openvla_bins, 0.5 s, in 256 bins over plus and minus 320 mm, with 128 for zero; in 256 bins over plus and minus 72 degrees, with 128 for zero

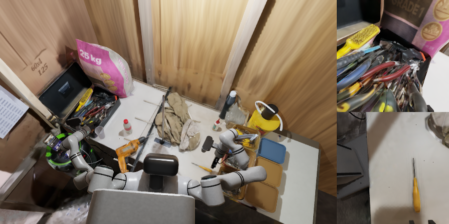R 276 322 1257, -8 64 76, 44 -67 60, 27. L -487 67 1396, 16 -33 93, 96 -18 -23, 24. Camera 1373, 2 -51 -86

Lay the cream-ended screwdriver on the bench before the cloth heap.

128 128 128 128 128 128 109 128 130 126 128 127 129 0
